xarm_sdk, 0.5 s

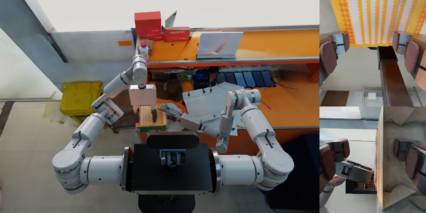R 448 42 133, 42 91 0, 0 0 -100, 101. L 375 141 144, -31 0 -95, -1 -100 0, 102. Camera -125 28 1280, 47 2 -88, 0 -100 -2
right.set_servo_cartesian([447.6, 41.9, 133.2, -90.1, -0.1, -24.9])
right.set_gripper_position(848)
left.set_servo_cartesian([375.4, 141.5, 144.3, 179.8, 18.1, -0.5])
left.set_gripper_position(850)

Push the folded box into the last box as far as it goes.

right.set_servo_cartesian([444.9, 52.3, 128.2, -90.0, -0.2, -24.7])
right.set_gripper_position(844)
left.set_servo_cartesian([375.4, 141.6, 144.0, 179.8, 18.1, -0.6])
